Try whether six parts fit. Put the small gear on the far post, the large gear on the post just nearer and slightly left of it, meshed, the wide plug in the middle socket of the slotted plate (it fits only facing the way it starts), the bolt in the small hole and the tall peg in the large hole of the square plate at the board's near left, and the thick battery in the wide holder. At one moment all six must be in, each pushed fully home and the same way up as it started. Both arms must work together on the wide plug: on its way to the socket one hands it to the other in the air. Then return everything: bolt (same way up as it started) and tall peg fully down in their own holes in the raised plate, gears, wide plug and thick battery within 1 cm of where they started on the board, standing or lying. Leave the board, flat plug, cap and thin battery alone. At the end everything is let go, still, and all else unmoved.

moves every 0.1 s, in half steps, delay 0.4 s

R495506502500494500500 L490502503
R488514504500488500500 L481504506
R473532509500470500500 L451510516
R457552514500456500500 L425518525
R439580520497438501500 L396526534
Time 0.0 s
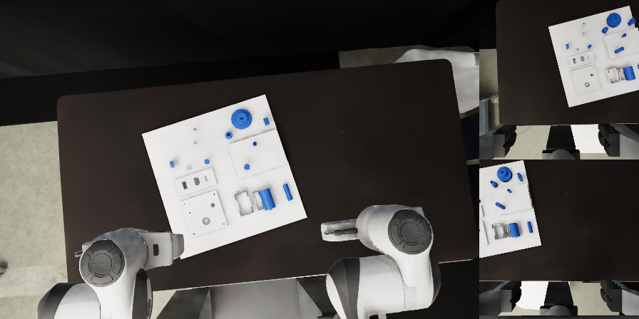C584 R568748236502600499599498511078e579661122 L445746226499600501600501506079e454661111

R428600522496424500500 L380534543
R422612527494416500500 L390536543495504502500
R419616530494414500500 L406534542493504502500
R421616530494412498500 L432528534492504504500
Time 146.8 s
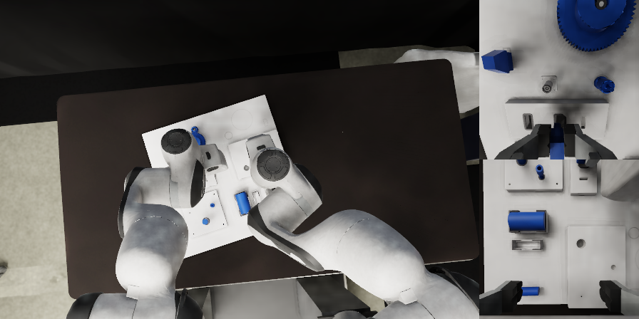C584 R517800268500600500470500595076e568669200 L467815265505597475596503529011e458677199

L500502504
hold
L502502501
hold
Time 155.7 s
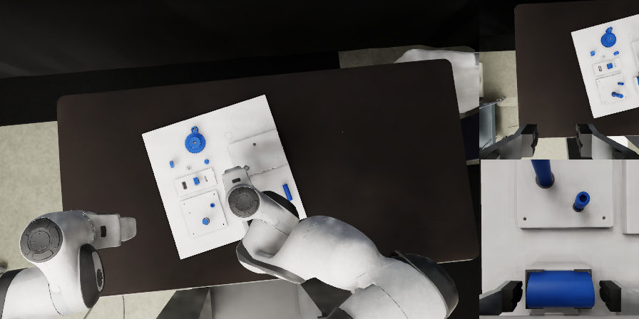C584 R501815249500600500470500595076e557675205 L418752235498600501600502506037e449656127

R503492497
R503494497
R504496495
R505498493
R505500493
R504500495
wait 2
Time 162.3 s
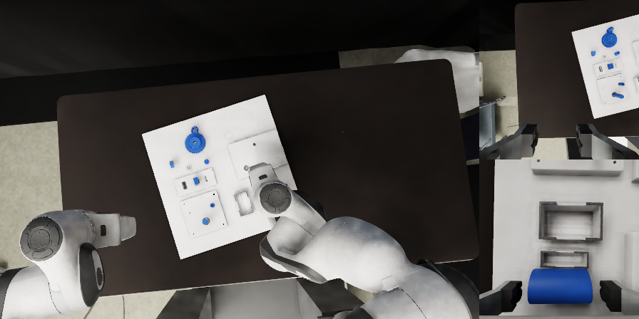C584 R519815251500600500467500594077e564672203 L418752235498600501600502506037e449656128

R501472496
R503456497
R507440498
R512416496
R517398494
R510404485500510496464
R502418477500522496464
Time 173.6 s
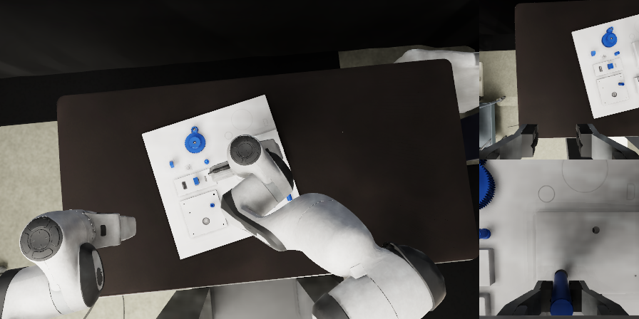C584 R504811274502600495595499531016e554679209 L418752235498600501600502506036e449656128

R500506500504500501500
R500508500
R500508500507502505500
R500510500509502505500
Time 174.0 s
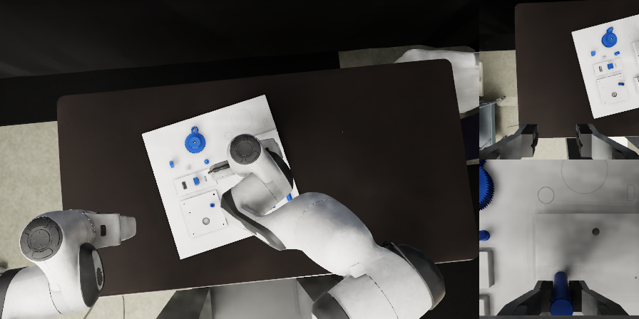C584 R504811274502600496595499531016e554680209 L418752235498600501600502506036e449656128

R501510498509502505500
R501508498511502506500
R501506498509502505500
R501506498509502505500
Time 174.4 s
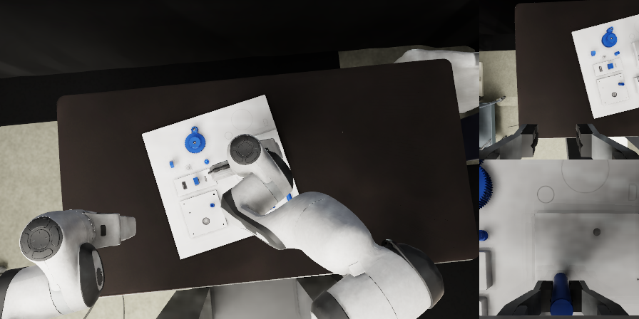C584 R504812274502600496595499531016e554680209 L418752235498600501600502506036e449656128

R501504498507502505500
R501504498507504505500
R501504498506504502500
R501504498506504502500
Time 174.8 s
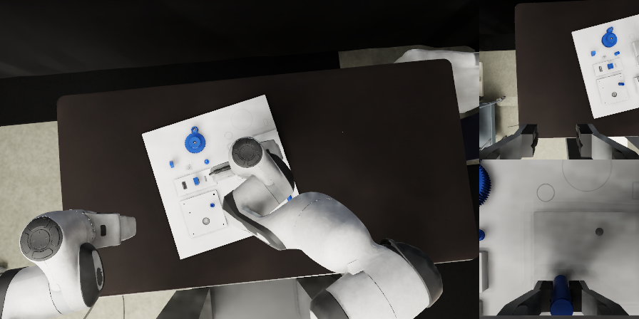C584 R504814274501600498595500532016e553681210 L418752235498600501600502506036e449656128

R501502498506504502500
R501502498505504504500
R501502498505504504500
R501502498505504504500
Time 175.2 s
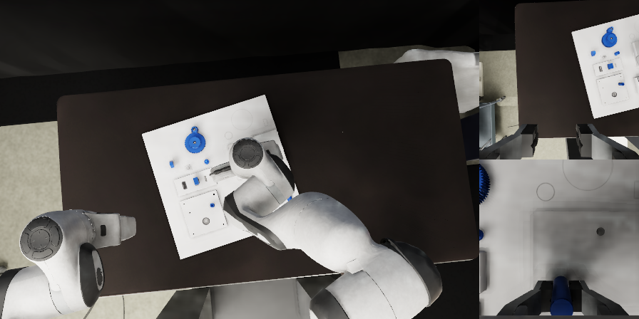C584 R504814274501600498595500532016e553681210 L418752235498600501600502506036e449656128

R501502498505504504500
R501502498505504504500
R501502498505504504500
R501500498505504504500
R501498498505504504500
R501498498505502504527
R501498498505502504527
R501498496504502501518
R502500494
R503500492
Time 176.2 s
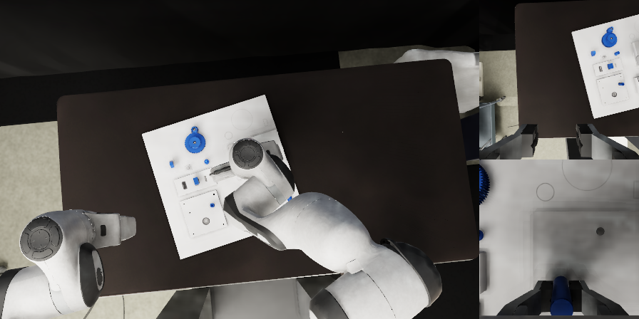C584 R504814274500600499595500531019e553681210 L418752235498600501600502506036e449656128

R503498492
R502498494
R503496497
R503484499
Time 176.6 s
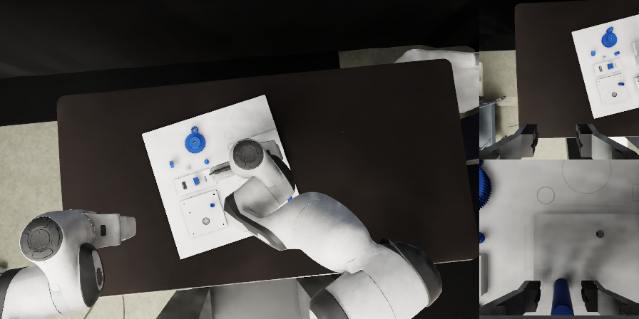C584 R504814275500600500595500531040e553681210 L418752235498600501600502506036e449656128

R503472499
R503456499
R503442499
R504432495
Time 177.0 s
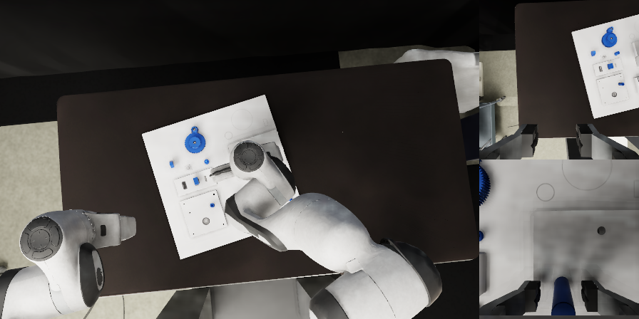C584 R504815274499600500595500530040e553681210 L418752235498600501600502506036e449656128

R505426491
R498418478
R488414468
R455432430493502502500
R427452398493502502500
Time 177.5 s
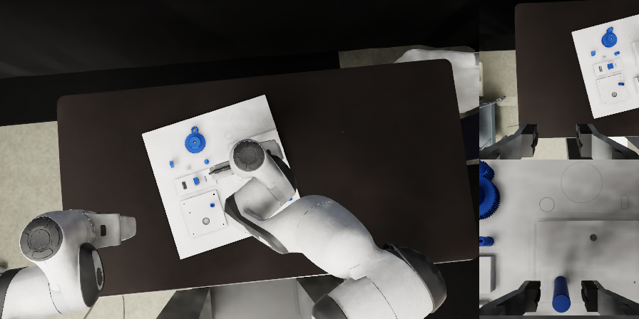C584 R504809276499600503595500530040e554678207 L418752235498600501600502506036e449656128

R404472368491502501500
R391484355492502499500
R406494374492502499500
R425498398494502500500
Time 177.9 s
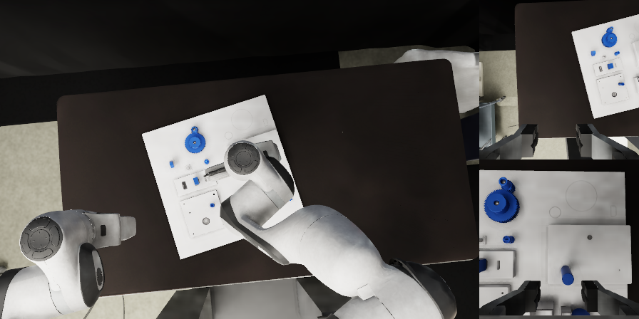C584 R500800273500600504595499531040e554673202 L418752235498600501600502506036e449656128

R457512437494502500500
R481526465
R494542487
R499556497
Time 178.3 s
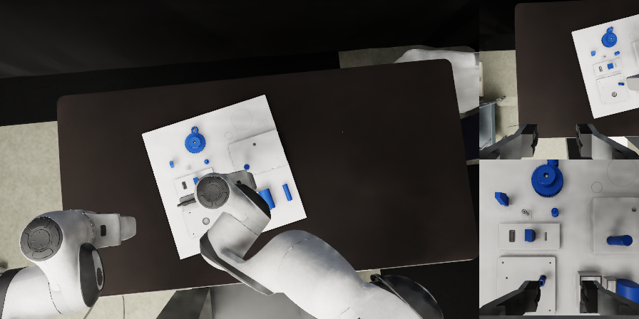C584 R484800253500600502595500531040e550671196 L418752235498600501600502506036e449656128

R497566503
R497572503
R492566504
R489556507
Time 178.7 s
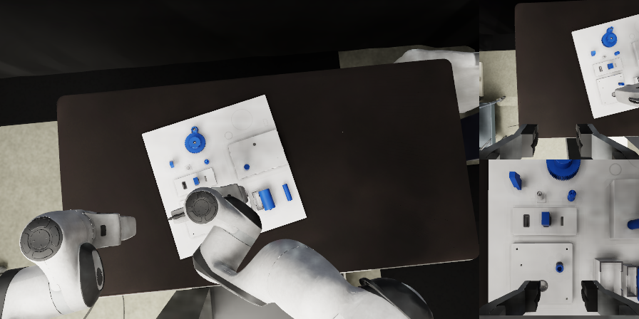C584 R480802247500600500595500531040e547672195 L418752235498600501600502506036e449656128

R486542508
R485530512
R484518513
R486510514
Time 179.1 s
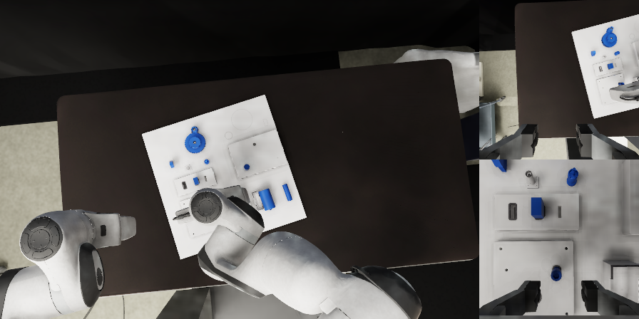C584 R481811246500600499595500530040e544676199 L418752235498600501600502506036e449656128

R486506514
R487506512
R488506510
R488506510
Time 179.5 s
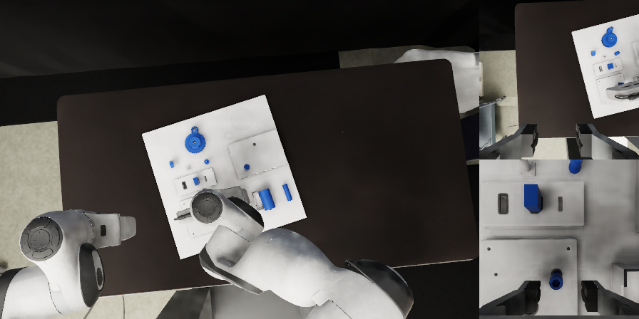C584 R481815245500600499595500530040e542678201 L418752235498600501600502506036e449656128

R490506509
R493506508
R497506503
hold
hold
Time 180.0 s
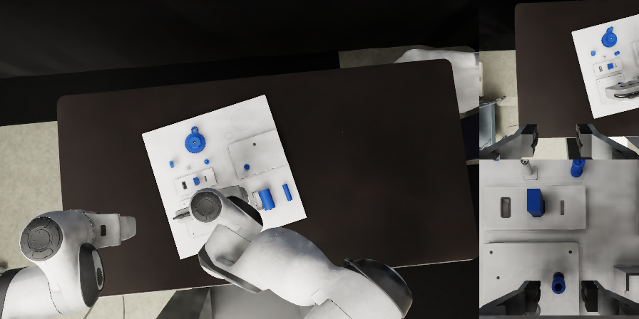C584 R480815246499600499595501530040e542679201 L418752235498600501600502506036e449656128

R503496499
R503494499
R503494499
R503494499
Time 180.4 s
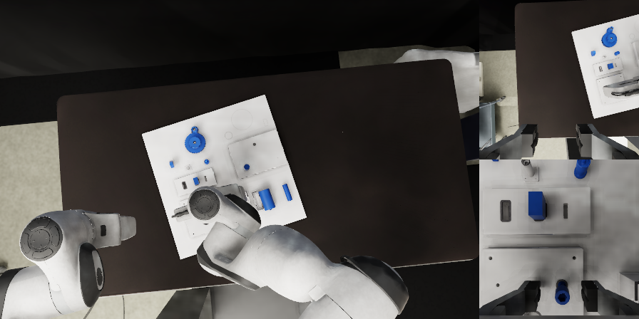C584 R479817247499600499595501530040e541680202 L418752235498600501600502506036e449656128

R503496499
R503496499
R503494499
R503496499
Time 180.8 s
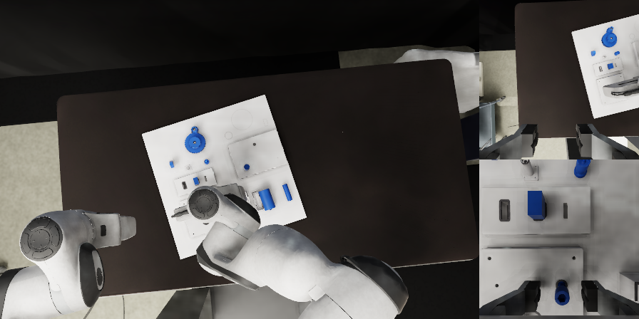C584 R479817247500600499595500530040e541680202 L418752235498600501600502506036e449656128

R503496499
R503496499
R503496499
R503496499
R503496499
R503496499
R503498497
hold
R503500497
R503500497
R503500497500500500466
R501500496500500500466
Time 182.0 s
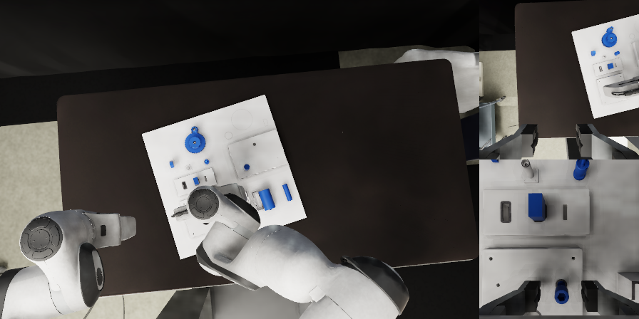C584 R479816247500600499595500530040e541680202 L418752235498600501600502506036e449656128

R501500498500500500481
R500500500500500500495
R500500500500500500495
R500500500500500500495
R503490497
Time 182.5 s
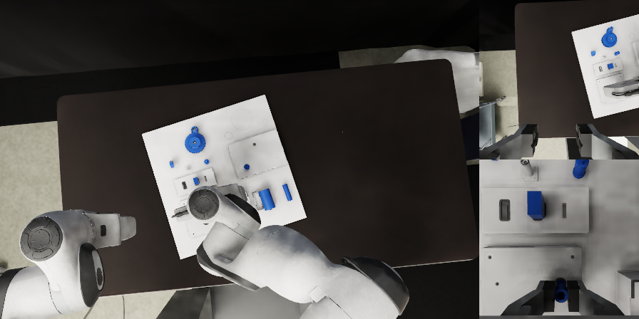C584 R480816247500600499595500530011e541680202 L418752235498600501600502506036e449656128

R504482495
R504470495
R504460495
R503438497
R501420498
R522412527
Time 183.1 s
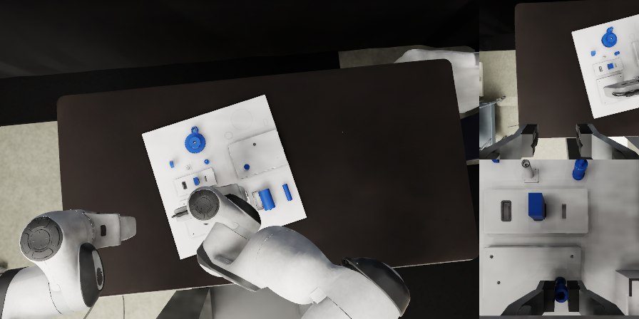C584 R480815247500600499595500530011e542679201 L418752235498600501600502506036e449656128

R544412555493502502490
R580440596490500503490
R604468624489500502490
R612492642489500502490
